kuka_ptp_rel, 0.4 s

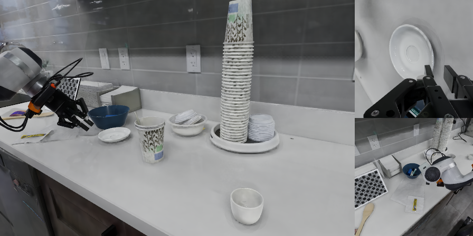R joints 31 21 0 -121 -62 131 38, 566 191 59, 44 -51 -74, -49 56 -67, 23. Camera 138 -575 349, 74 59 -33, 60 -79 -5

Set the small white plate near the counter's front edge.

PTP_REL {A1 -0.72, A2 3.77, A3 -2.47, A4 1.42, A5 -2.62, A6 3.37, A7 1.24}
GRIP(23.1)
